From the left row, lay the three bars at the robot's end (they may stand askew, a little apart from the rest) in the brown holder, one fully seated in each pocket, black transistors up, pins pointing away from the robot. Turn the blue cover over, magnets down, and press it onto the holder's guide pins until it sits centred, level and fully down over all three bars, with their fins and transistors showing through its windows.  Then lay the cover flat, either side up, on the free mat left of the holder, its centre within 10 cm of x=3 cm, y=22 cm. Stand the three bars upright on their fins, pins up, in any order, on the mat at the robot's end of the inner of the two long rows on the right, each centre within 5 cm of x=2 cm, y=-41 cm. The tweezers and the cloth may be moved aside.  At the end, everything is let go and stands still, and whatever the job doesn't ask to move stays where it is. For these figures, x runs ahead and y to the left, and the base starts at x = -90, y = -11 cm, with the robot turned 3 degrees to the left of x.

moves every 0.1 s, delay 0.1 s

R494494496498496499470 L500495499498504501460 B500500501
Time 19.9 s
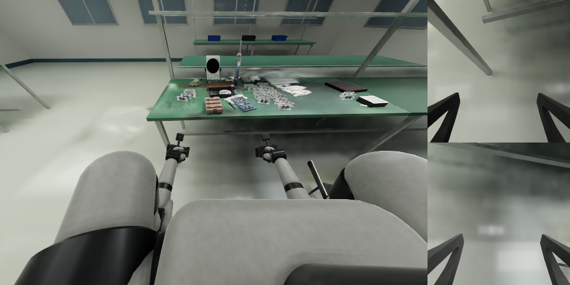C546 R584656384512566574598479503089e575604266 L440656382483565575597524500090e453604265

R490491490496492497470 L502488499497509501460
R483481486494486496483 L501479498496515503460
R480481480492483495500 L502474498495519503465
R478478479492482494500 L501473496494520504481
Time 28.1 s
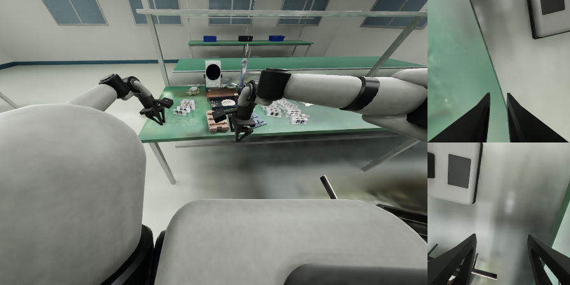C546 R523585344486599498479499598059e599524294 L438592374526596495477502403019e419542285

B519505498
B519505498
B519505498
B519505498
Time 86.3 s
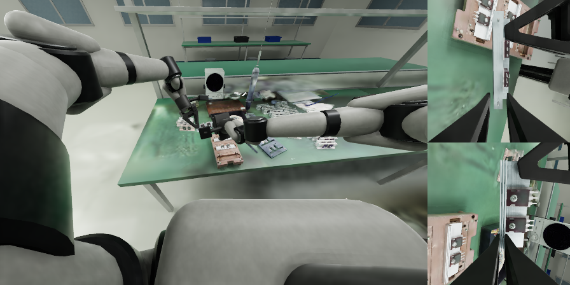C546 R499589362453557568476418552005e594532295 L482587357546581463535445424019e445513296

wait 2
L495492504
L489483508501501499500
R505501495496501499495 L489480510508503497500
R509503490492502499495 L493483507514506495500
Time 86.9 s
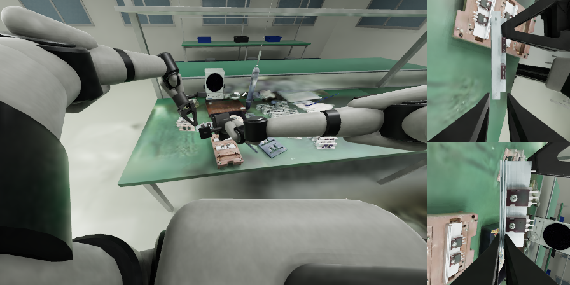C546 R500589361454558567476419553005e594531295 L480583358548580463533444424020e445512295

R515504483487503500495 L494489504516507494500
R519502480484503500495 L493492503516506494500
R522502479483504499495 L496493502516506494500
R522502479483504499495 L497493502516506494500
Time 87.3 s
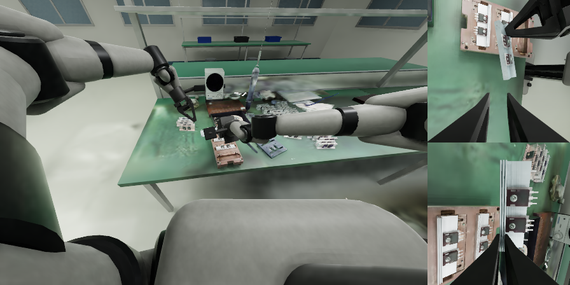C546 R506592354457571556478431569005e598528291 L479579359551582474520459411020e438510289

R520502478483503500495 L497493502516506494500
R521503478484503500495 L497493502516506493500
R521503478484503499495 L497495501516506493500
R520503477483503499495 L497496501516505493500
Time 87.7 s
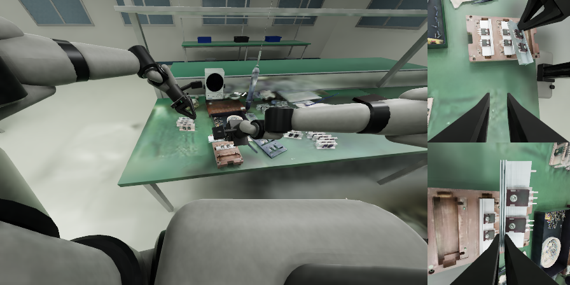C546 R516596343461585536481454587005e604523284 L480575359557581488506482402020e431509281

R519501479484503500495 L497496501515505494500
R517501481486503500495 L497496501513505495500
R512501487490502500495e502488491 L497498501510503496500
R506504492494501499495e498491497 L497500501507502498500
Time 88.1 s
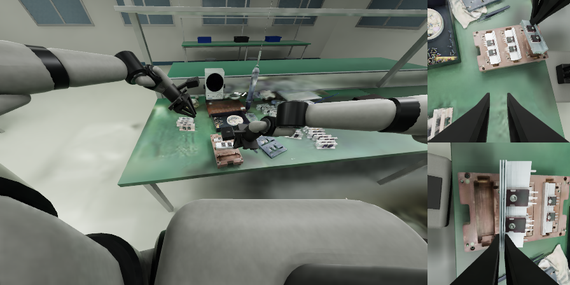C546 R523597336463590522485471595005e606520280 L480573360563578497498498400020e427509276

R504508496497500498495 L497501500506502499500
R503511496497500498495 L498500501506502499500
R502510496497500498495 L497501501505501499500
R502509497498501498495 L497502501504501499500
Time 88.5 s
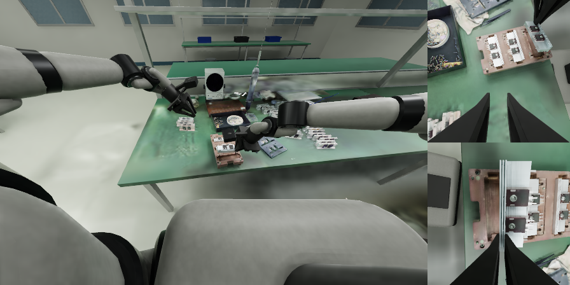C546 R524599334464592517485476596005e606519279 L480572360565576501495506400020e425510274

R502509497498501498495 L498501501503501499500
R501509496 L498501501503501499500
R502509497498500499495 L498500501504501499500
R502507498 L498500501504500500500
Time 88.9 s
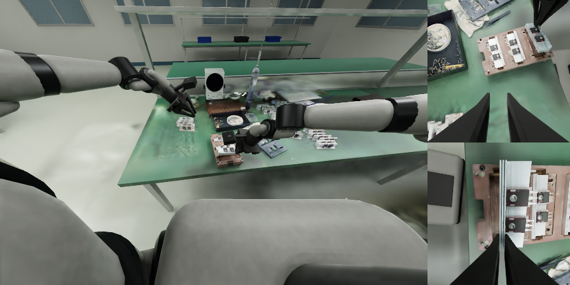C546 R525602333466593515485479597005e606519280 L480572359567575502493509401020e425510274

R501504500 L498501501
R499502499e497497502 L498502501
R499502499e497497502 L498501502
L498501502
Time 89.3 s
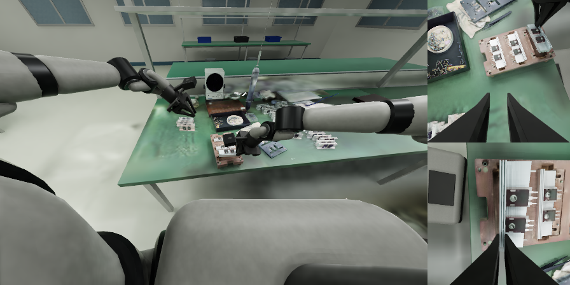C546 R526604332467594514485481597005e605520280 L480571359567574503493511401020e424510273

R498497503 L498501501
R498498502
hold
hold
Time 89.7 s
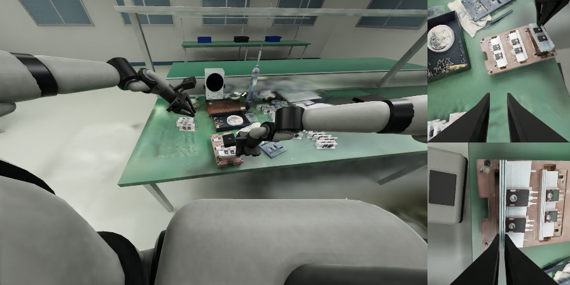C546 R525604332467593514485480597005e605519280 L480571360566575504493512401020e424510273

hold
hold
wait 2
R500504500500500498495
R500507500501500495495
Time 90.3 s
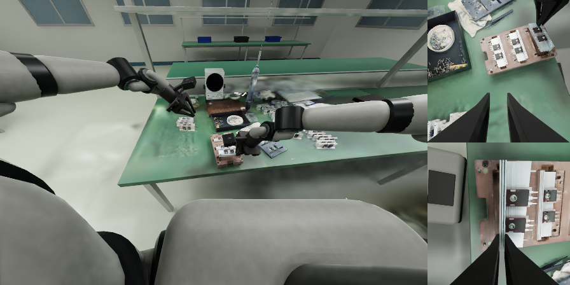C546 R525604333467593514485480597005e605519281 L480571360566575505493512401020e424510273

R500506499501500495495
R500505499501500497495
R502505501501500497495
R503506499500500497495
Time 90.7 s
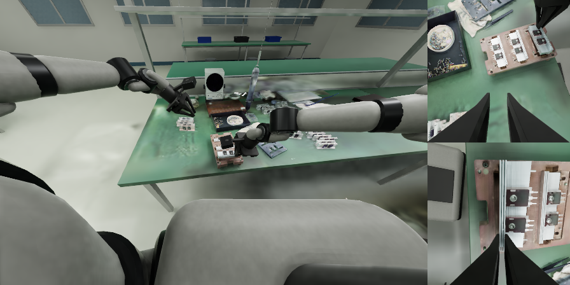C546 R525606333471595515484480597005e603520283 L480571360566575505493512401020e424510273

R503504499
R504501499498500497495
R505501498497500496495
R505501497495500495495
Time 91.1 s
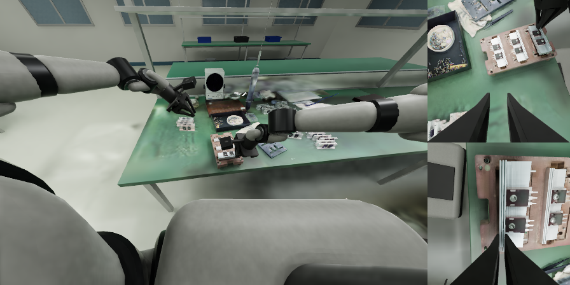C546 R525607332474595514483481597005e602520284 L480571360566575505493512401020e424510273

R504501496493499496495
R503501499491499495495
R501502499489500494495
R500504498491500493495
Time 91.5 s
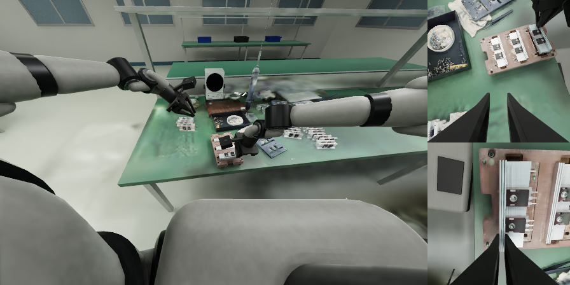C546 R526607332480598505481491598005e600519286 L480571360566575505493512401020e424510273

R500506498494500493495
R500505499497500495495
R500506498498500496495
R501504498
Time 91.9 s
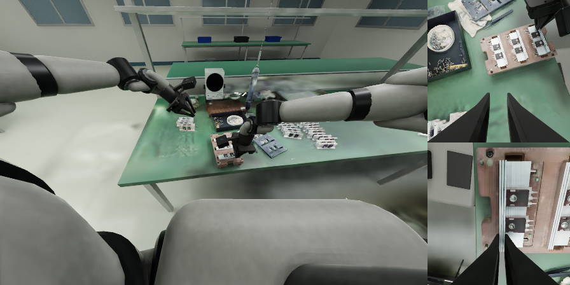C546 R526608332487599499481499598005e596519290 L480571360566575505493512401020e424510273

R501502498
R501501498
R501501498
R501501498
R501501498
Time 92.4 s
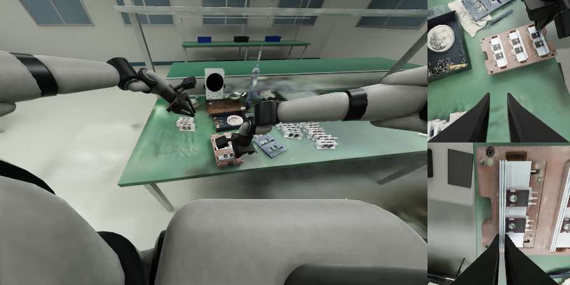C546 R526609332488599498481500598005e595519291 L480571360566575505493512401020e424510273

R501501498
R501501499
R502501499
R501501499
R501501499
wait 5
R500501499500500500514
R501501499500500500511
R500501500500500500509
R498499503
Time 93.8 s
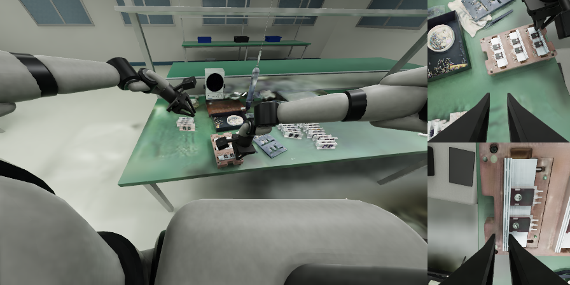C546 R527609331489599497481501598015e595519291 L480571360566575505493512401020e424510273

R498498502
R498498502
R498491502 L500500500502501499500
R499483502 L500499500503502498500
R507477505501505502509 L499499499505503497500
R514476508502511503508 L500498499507504497500
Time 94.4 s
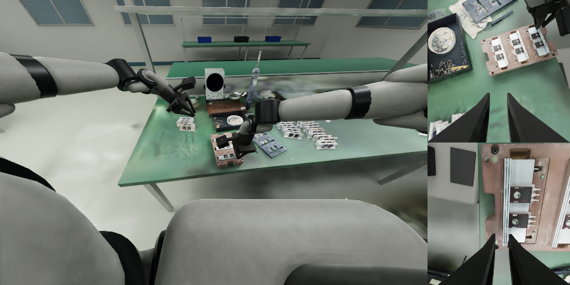C546 R527605332488599497482501598018e596517289 L480571360568573506491516402020e423510272

R526486511502517503505 L500497499509504497500
R529494513503519503500 L500496499509504496500
R531499512503520504500 L500496499508504496500
R530502508502520504500 L499497500508503496500
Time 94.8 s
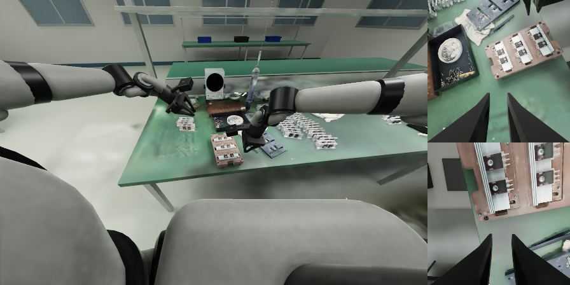C546 R537601337484599504507497600022e602516283 L480570360572569510486528405020e422511271

R531501509502520504500 L501497500508504496500
R530500511502520504500 L500497499508504496500
R531500511502521504500 L500497500508504497500
R531501511502521504500 L499496500509503497500
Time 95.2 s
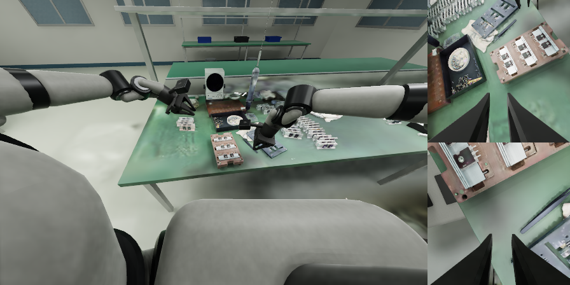C546 R548600340479597512534496594022e607517277 L480569359576564513483540410020e421513270

R533501511502521503500 L500496500509504496500
R534501512502521503500 L499496500508504496500
R534500512502521503500 L499497500508504496500
R534501512503521503500 L498497500508503496500
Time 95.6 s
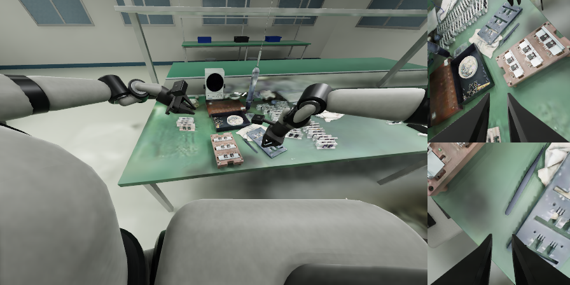C546 R558600344479596519556496583022e611518273 L481567359580559516480550416020e420514270

R532501512503520504500e509505489 L498497500508503497500
R532500512503520504500e508505490 L499497500508504497500
R534503512502521504500 L499496500509504496500
R532505510502520503500 L499498500508503496500
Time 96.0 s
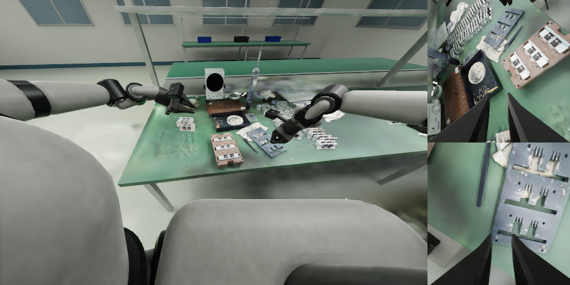C546 R570600348480594528577498564022e613519269 L481565359583553518478560423020e419516270

R521503508502513502500 L499500500504502498500
R510509505501506501500 L499499501503501499500
R506514504501503500500 L500498500503502499500
R506517502500503500500 L500498500503502498500
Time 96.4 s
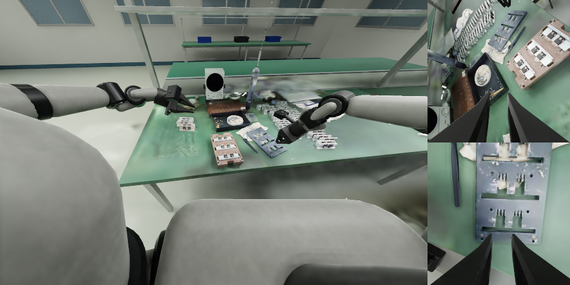C546 R577602350482593532586499551022e614520268 L480565359585549519478566428020e419517271

R503514502
R503512502501502500500 L500500500502501499500
R503511502
R503510501
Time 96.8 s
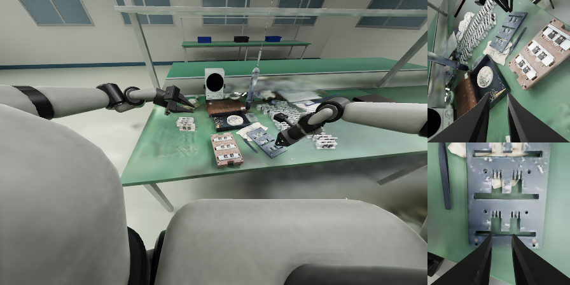C546 R578607351482593533587500549022e615523269 L480564359586548519478568430020e419518271

R503509501500502500500 L500499501502501499500
R502509501
R502509501
R501506500 L502500499
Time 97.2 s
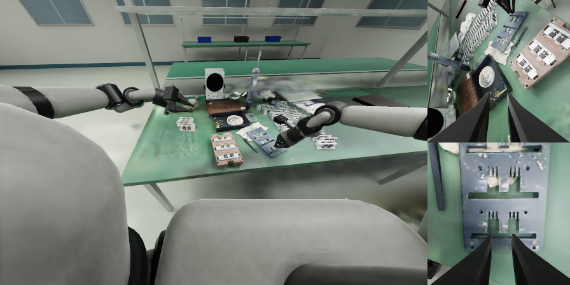C546 R579610352482593533588500548022e615524269 L479564359586547520478569431020e419518271

R501503501
R501501501
R501501501
R502501501
R501501501
R501501501
hold
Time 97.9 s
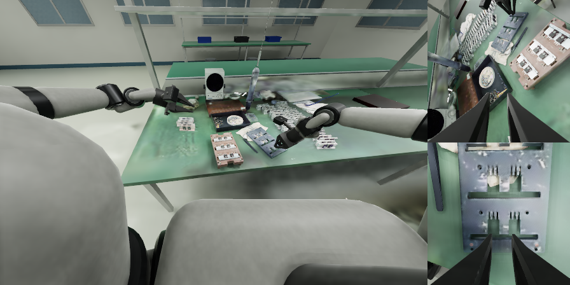C546 R579611352482593533588500547022e615524270 L480564359586546520478569431020e419518271

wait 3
R500502503502500501500
R500504505503500502500
R500504504503500502500
R500505501
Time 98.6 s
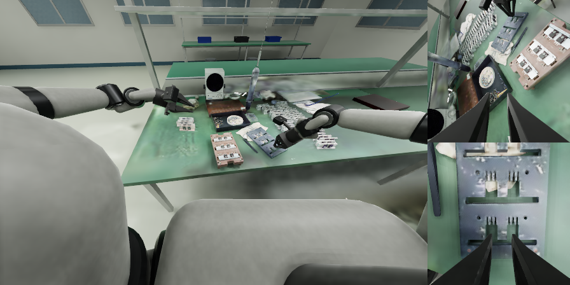C546 R579611353481591536588499547022e615525270 L480564359586546520478569431020e419518271

R500507500
R500507498
R500507498
R499507499
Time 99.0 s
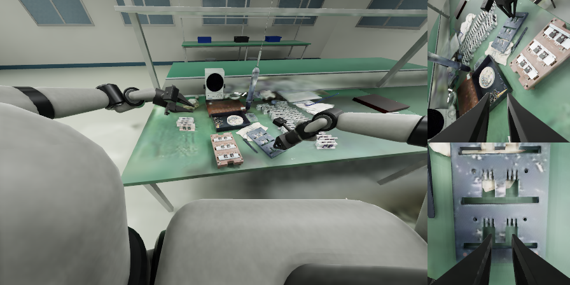C546 R579614354481591537588499547022e615526270 L480564359586546520478569431020e419518271

R499507500
R500507499
R499507500
R499506500
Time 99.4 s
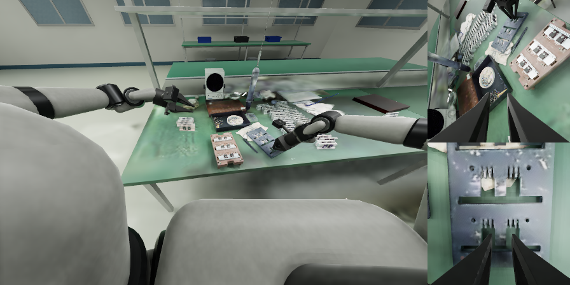C546 R580616354481591537588499547022e615528271 L480564359586546520478569431020e419518271

R499505499
R499503499
R500501500500500500477
R500501500500500500477
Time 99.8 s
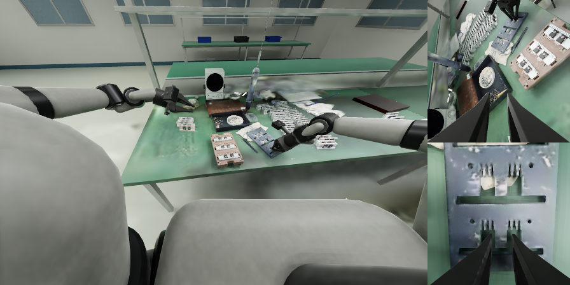C546 R579618354481591537588500547017e615528271 L480564359586546520478569431020e419518271

R500500500500500500489
R500500500500500500489
R500500500500500500489
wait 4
R500493500 L501500500502501500500
R500487500 L502500501503501499500
R498476500499500501490 L504501501505502498500
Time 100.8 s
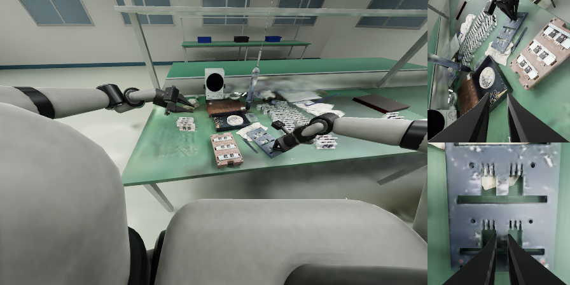C546 R579618353481591537588500547012e615528271 L480564359587546519478570433020e419518272

R497467501499500503490 L505501501506503497500
R487463503499501509490 L505502501507503497500
R481465504497502513490 L505502501507503498500
R477473500495503516490 L505502501506503498500
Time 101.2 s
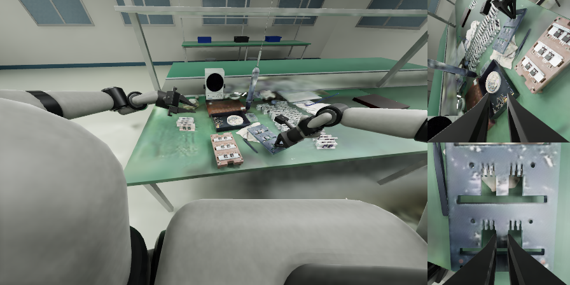C546 R577609352475591533589509545012e615524269 L483565359589541520478577440020e419521273

R476478500494503518490 L504501501506502497500
R477481501494503518490 L504502501507502497500
R479480502494504517490 L505502500507503498500
R475480500494503518490 L506501500506504497500
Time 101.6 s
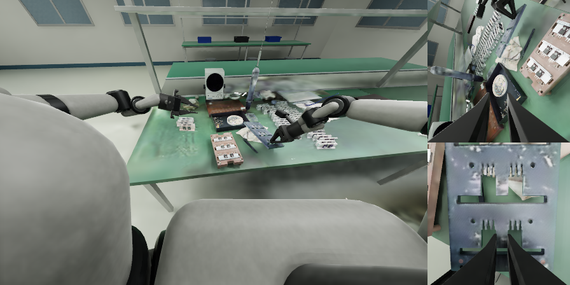C546 R568602351455586526586533538012e615523269 L485565359591536520478583448020e419523275

R474480499494503519490 L505501501506503497500
R475481500494503518490 L504503501506502497500
R476482499493503518490 L505502500507503498500
R474482499493503519490 L506501500507503498500
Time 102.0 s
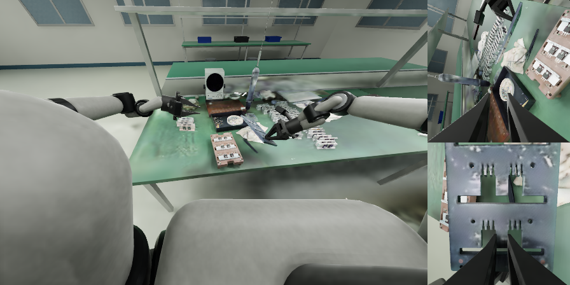C546 R559596350437575521577556530012e615523270 L487566359593531519479588457020e419526277

R474481499494503519490 L507501501506503497500
R475481499494503519490 L508502499506504497500
R475480499494503519490 L508503500506504497500
R476480500493504519490 L508502500506503497500
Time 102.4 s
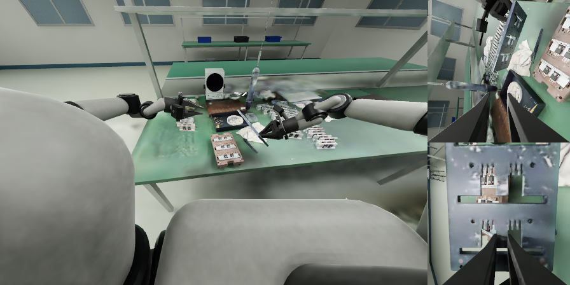C546 R549590349420557518560578518012e615525271 L490566359595526517481592467020e420530280

R475480499493504519490 L508502500506503497500
R475481498493503519490 L509503500506503497500
R475482498494503519490 L512502500507503497500
R475482498494503519490 L515503500506504497500
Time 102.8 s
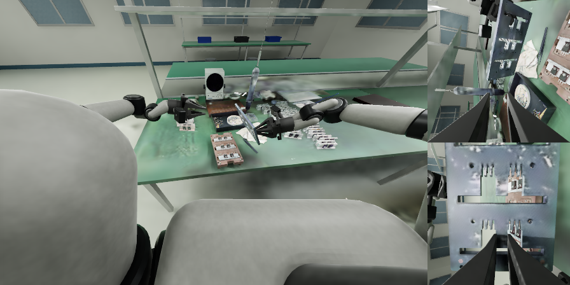C546 R541584348410540518542590507012e614527272 L493567359596522516483595475020e420534282

R476482498493503519490 L517503501506503497500
R474480498493503520490 L520504502505502498500
R474480498496501520490 L521505502504502498500
R485477503497503511490 L514500501e504505505
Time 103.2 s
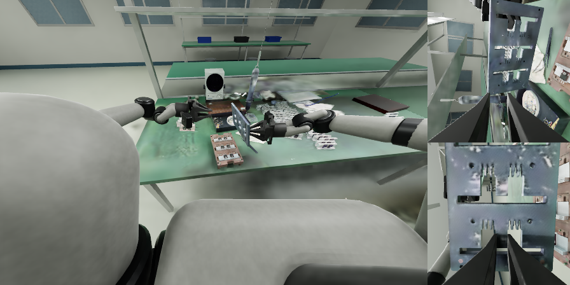C546 R534583346403518519518598495012e615530274 L502570360598518512484597484020e424540285

R493479504499502505490 L506494501e501502500
R490480502497503507490 L507498500
R486480502496504511490 L512502500
R483482499494503513490 L514501502
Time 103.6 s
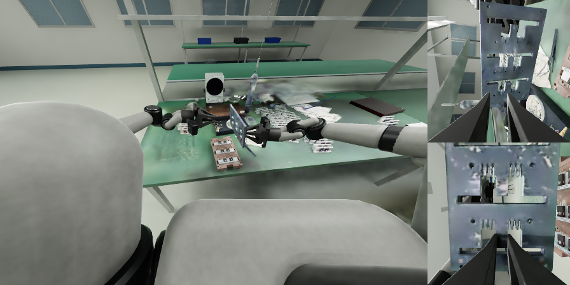C546 R527585346403510521509599493012e611534275 L502577359598516511486598485020e421548285

R486483497495501509490 L508495503
R489481500497501508490 L505493503e505498499
R492480503499502507490 L505495502e503502498
R492483503499502508490 L507500500
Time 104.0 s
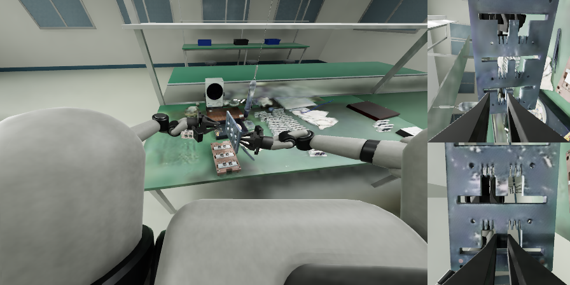C546 R525591347403501523498599487012e612544278 L507585363598516512486598486020e426556289

R491486500498501508490 L509502499
R492485502498502507490 L506501501
R492485502498502507490 L506501501
R494484502499501506490e500507498 L504496501e502502498
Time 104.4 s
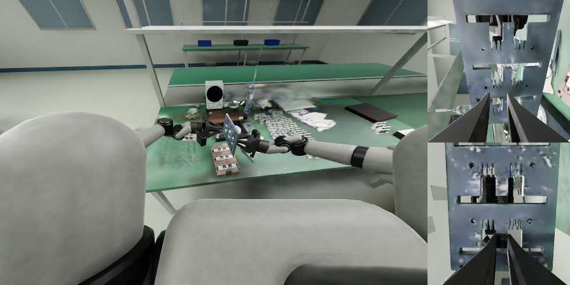C546 R524596345403495526490598484012e613551276 L513593361598517510485598485020e430563288

R497488502500500504490 L501496502e500504498
R496492498
R497492498 L501502498
R497491499
